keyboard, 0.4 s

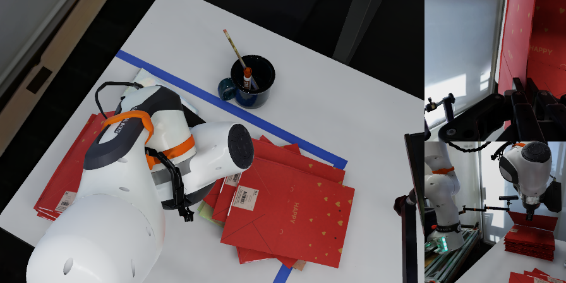R -188 1033 413, -68 70 21, 66 71 -25, 10. Camera 1251, 0 91 40, 100 0 0

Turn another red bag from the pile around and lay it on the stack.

> d19 f32 s7 i1 x7
